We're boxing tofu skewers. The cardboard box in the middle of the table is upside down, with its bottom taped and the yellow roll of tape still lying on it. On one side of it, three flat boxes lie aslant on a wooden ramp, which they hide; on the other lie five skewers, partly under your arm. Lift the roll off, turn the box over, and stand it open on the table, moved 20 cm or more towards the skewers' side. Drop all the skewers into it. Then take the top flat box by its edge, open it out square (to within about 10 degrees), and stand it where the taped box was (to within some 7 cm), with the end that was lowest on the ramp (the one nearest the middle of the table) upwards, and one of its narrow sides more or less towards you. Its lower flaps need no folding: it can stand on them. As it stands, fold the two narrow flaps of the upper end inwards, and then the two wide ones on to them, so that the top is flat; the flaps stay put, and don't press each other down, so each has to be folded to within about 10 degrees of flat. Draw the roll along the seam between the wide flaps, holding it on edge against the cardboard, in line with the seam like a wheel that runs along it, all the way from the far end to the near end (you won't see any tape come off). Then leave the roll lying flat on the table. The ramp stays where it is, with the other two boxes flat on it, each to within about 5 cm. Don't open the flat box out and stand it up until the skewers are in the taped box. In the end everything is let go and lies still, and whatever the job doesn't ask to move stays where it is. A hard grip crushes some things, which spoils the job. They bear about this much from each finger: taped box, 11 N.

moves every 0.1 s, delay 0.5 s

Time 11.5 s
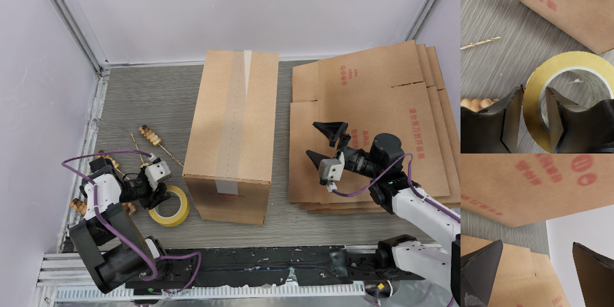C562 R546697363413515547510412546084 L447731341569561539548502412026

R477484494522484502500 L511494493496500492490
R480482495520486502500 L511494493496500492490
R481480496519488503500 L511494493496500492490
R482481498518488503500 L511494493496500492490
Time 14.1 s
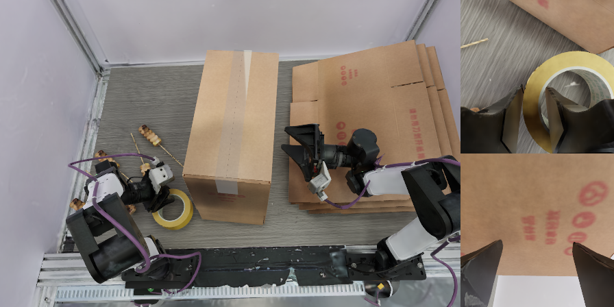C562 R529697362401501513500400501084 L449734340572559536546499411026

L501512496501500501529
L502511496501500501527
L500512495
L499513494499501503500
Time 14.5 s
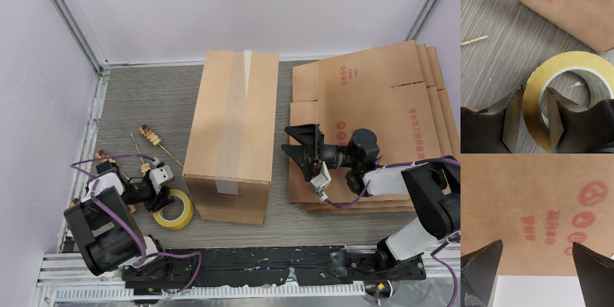C562 R529697362401501513500400501084 L448737341572559536546498411026

L499513493498500504500
L498511494498500503500
L496503496499500504500
L493495498499501504500
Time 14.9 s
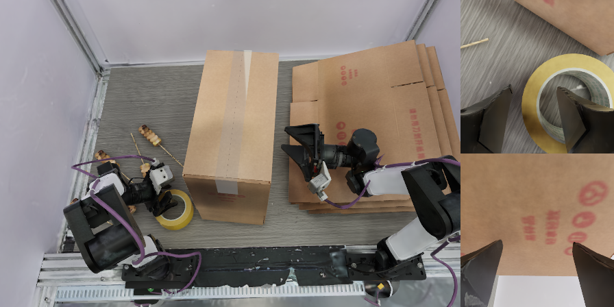C562 R529697362401501513500400502084 L449737342573556538546499411053

L491482496499501504500
L489469495499501503500
L489458499502500501500
L492455500503499498500
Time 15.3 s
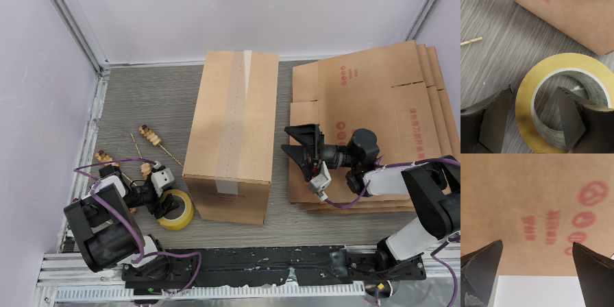C562 R529697362401501513500400502084 L450739340574556537546498411053

L504459503506498492491
L512461508509497487491
L518461516514496483487
L520459522517495482493
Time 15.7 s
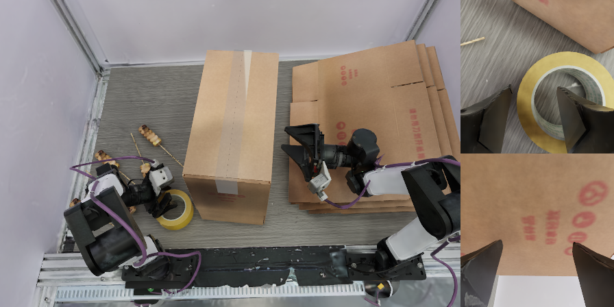C562 R529697362401501513500400502084 L448735341573557537546499411053

L521458526519494481489
L522459527521494481493
L521460529521497484488
L518460533522501487492
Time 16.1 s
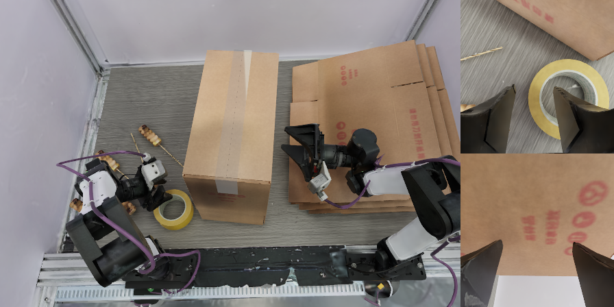C562 R529697362401501513500400502084 L448725342575551542548503412044

L515459537523507492486
L514460538524511496491
L514461537525512500486
L515462535526513501492
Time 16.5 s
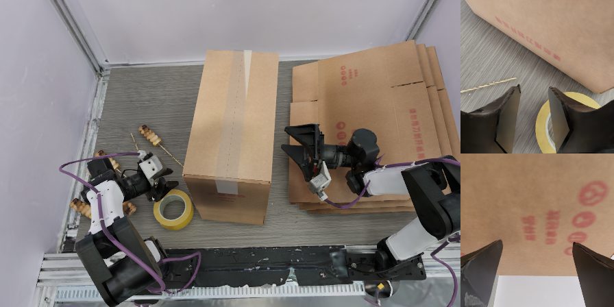C562 R529697362401501513500400502084 L454716348578532554554509416032

L514461534527512502491
L513460534528512502500
L509463530525509502492
L506464525523506503500
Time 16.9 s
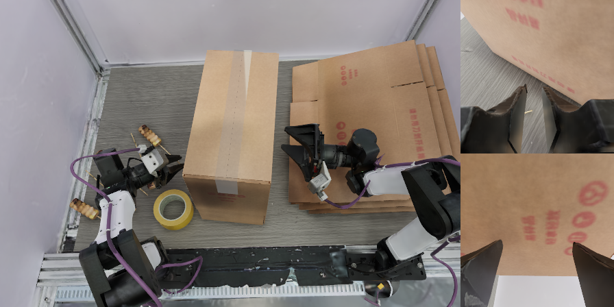C562 R529697362401501513500400502084 L459709356582516554551518416017

L502469517518503503500
L500474512513501502500
L499481509509500502500
L498486508506499501500
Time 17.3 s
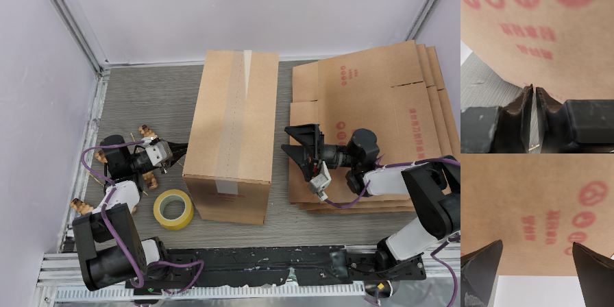C562 R529697362401501513500400502084 L465704365590505543539534414001

L498489508504498501500
L498489508504498501500
L498491508503498501500
L498494506
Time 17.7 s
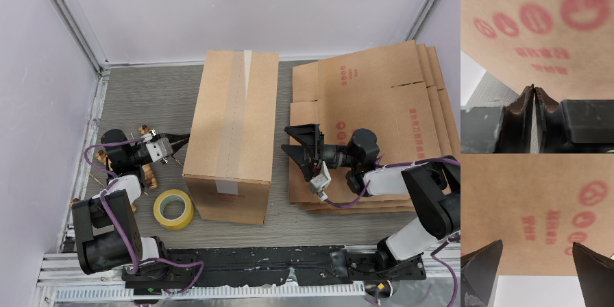C562 R529697362401501513500400502084 L467698368592501539534545418000

L498498504
L498501502
L499501501
hold
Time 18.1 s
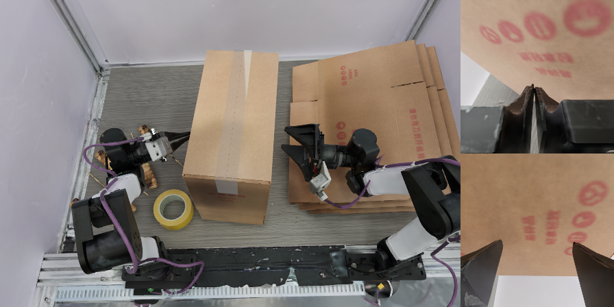C562 R529697362401501513500400502084 L467696369592500538533548419000

hold
hold
hold
hold
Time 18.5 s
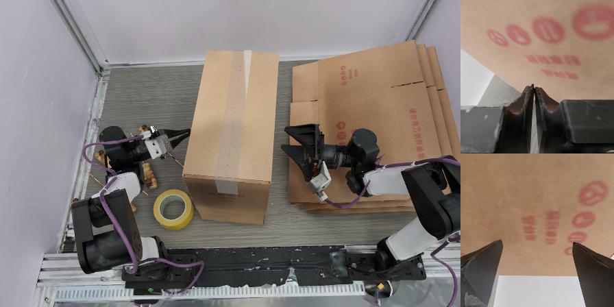C562 R529697362401501513500400502084 L466695370592500539534549420000

R497500500 L503501498
R494499500 L506500498
R489499500 L511500497
R486498500 L513500496
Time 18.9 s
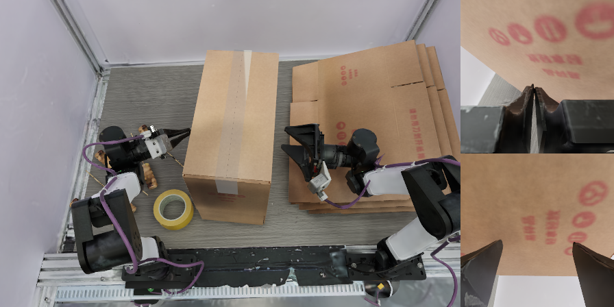C562 R529697362401501513500400502084 L466695370592500540535549420000

R489499502 L510501496
R491500503 L508503496
R492501504 L507504496
R490500504 L509504495
R492500504 L507504495
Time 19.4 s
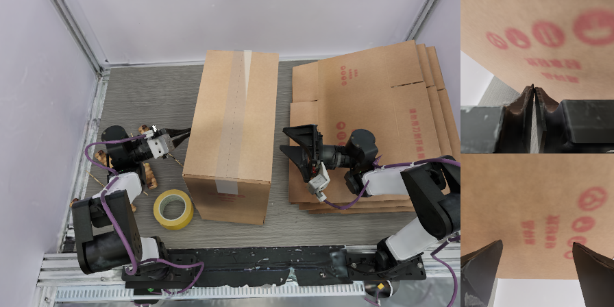C562 R528697362401500511500400502084 L468695370592500539534550420000

R492500504 L507504495
R492502504 L507505495
R493502503 L506505495
R495503503 L504504496
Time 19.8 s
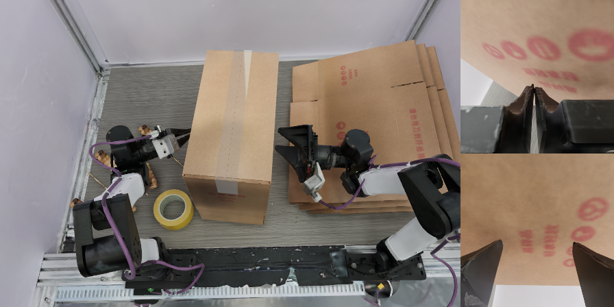C562 R525697361401500511500400501084 L471694370592500539534551421000

R498503503 L501503497
R498503502 L501504496
R498503502 L501504496
R498502502 L501504496
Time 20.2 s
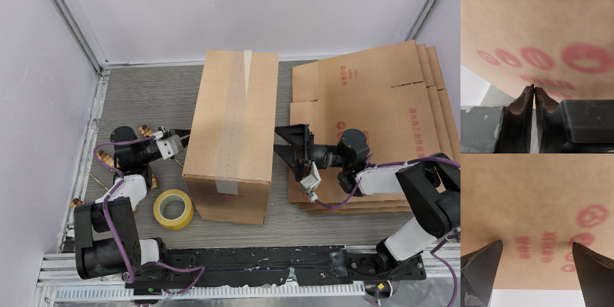C562 R522696362401500511500400500084 L473694369592500539534551421000

R498502502 L501503496
R499502502 L502503496
R499502502 L502503496
R500502501 L502503496
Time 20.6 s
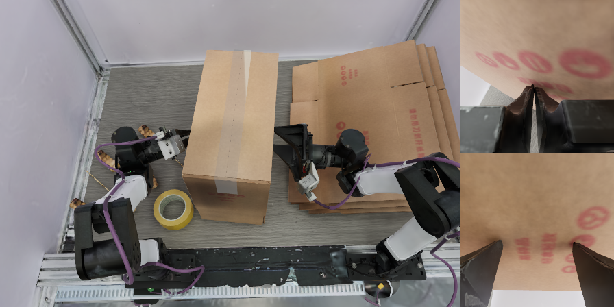C562 R522696362401500512500400500084 L474694369592500540534550421000

R500502501 L503503496498502499500
R500502501 L503503496498503499500
R500502501 L503503496498503499500
R500502501 L503503496498503500500
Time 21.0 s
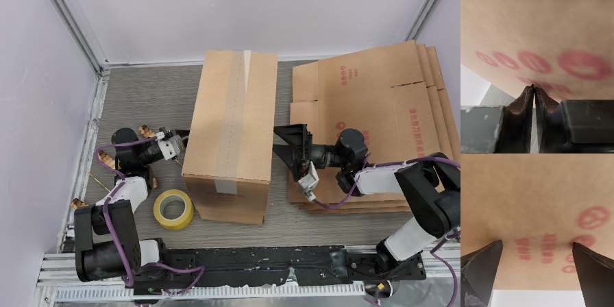C562 R521696362401500512500400501084 L473694369591500542536550422000

R500502501 L503503496498503500500
R500502501 L503503496499503500500
R499502501 L503503496499503500500
R498502501 L504503496499503500500
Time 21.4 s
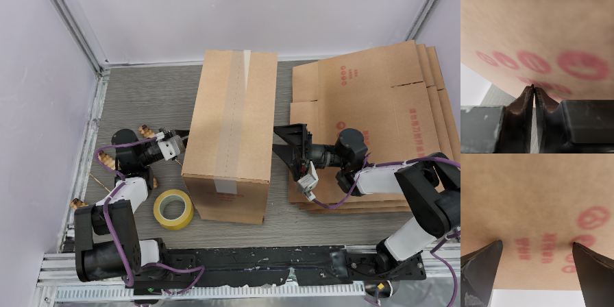C562 R521696362401500512500400501084 L473694370591500543537550422000

R498502501 L504503496499503500500
R499502501 L504503496499503500500
R499502500 L504503496499503500500
R499502500 L504503496499503500500
R499502500 L504503496499503500500
R499502500 L504503496499503500500
R499502500 L504503496499503500500
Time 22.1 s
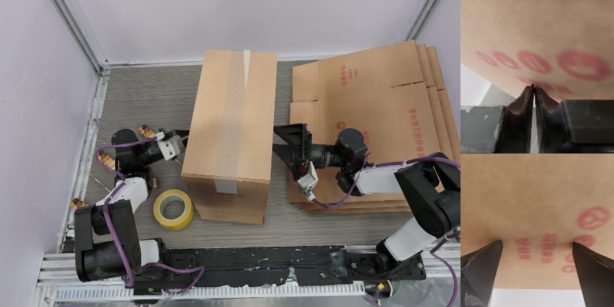C562 R521696362401500512500400500084 L473694370590500543537550422000

R499502500 L504503496499503500500
R499502500 L504503496499503500500
R499502500 L504503497499503500500
R499502500 L504503496499503500500
R499502500 L504503496499503500500
R498502500 L504503496499503500500
R499497500 L504498497499503500500
R499493500 L504493497499503500500
R500483500 L503484497499503500500
R500475498 L503474497
R500472496 L503470497
R499471493502496501500 L502466499503502500500
R498476490504494502500 L501470502505501501500
R497481489505493502500 L500475504506500501500
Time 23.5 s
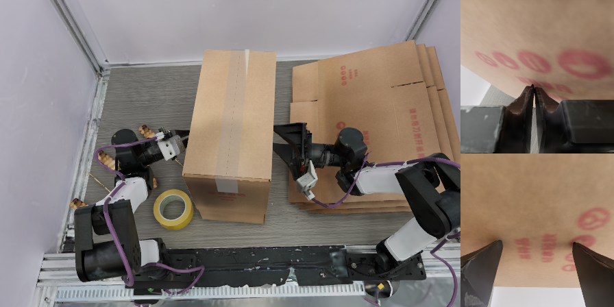C562 R521696363401501513499400501085 L473694369591500543537550421000

R497484487505493503500 L500478504507500501500
R497484487506493503500 L500477504509500501500
R497483487507492503500 L500476505511500502500
R497483486507492503500 L499476505511500502500
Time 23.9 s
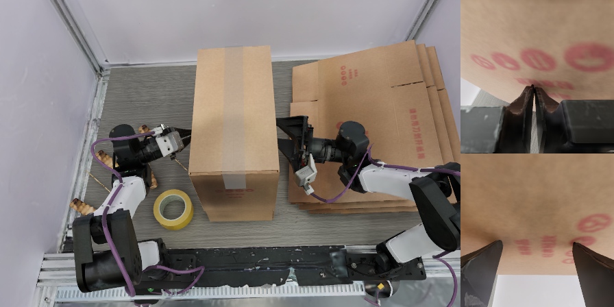C562 R522692366402504519497400506085 L474692368592502540535544417000

R496484486506492503500 L499477506511499502500
R496487487505492503500 L499481505509499501500
R496493489504493502500 L499489503507499501500
R497498491502494501500 L499495503504499501500
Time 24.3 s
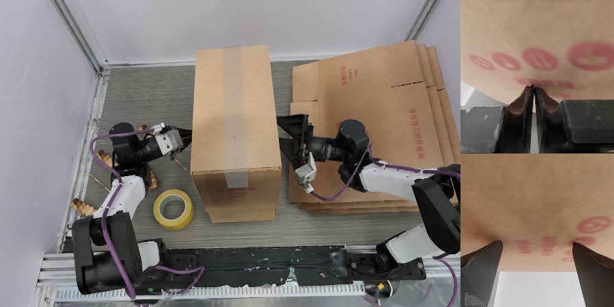C562 R522691366402505520497400507085 L474692367592503540535541416000

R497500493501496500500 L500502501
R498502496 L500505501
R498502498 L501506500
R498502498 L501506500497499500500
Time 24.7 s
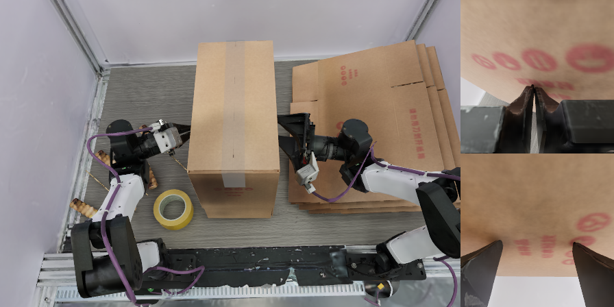C562 R522688365402502518499400503085 L474686368592501539535547419000

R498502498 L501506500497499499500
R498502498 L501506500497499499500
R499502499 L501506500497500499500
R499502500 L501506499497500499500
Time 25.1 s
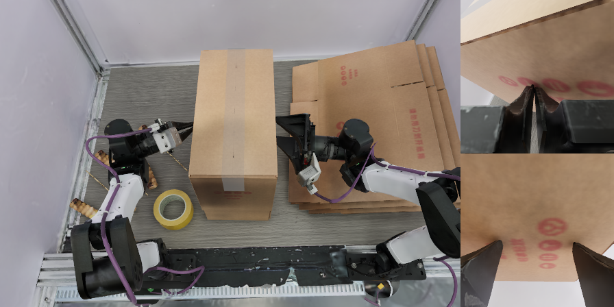C562 R522687363401501514499400502085 L473684369592500540534551421000

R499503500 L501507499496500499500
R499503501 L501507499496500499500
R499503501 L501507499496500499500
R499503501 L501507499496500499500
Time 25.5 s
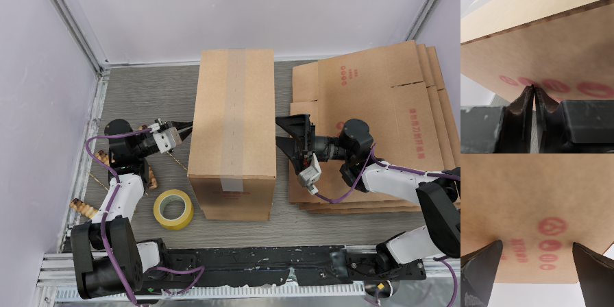C562 R522687363401501513499400501085 L473684369592500540535551422000

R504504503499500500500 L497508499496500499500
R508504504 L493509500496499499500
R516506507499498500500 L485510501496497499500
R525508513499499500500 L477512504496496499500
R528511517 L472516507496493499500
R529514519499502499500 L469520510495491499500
